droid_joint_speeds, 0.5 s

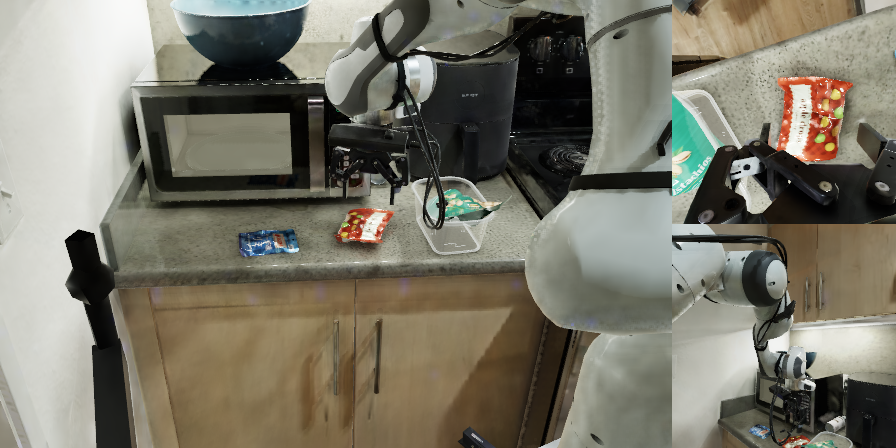R joints -21 38 17 -98 -13 134 41, 664 -71 87, -2 2 -100, 63 78 1, 88. Camera -245 430 651, 78 -37 -51, -43 -90 0

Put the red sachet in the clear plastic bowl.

[0.02, 0.03, -0.02, -0.01, -0.01, 0.05, 0.03, 0.00]
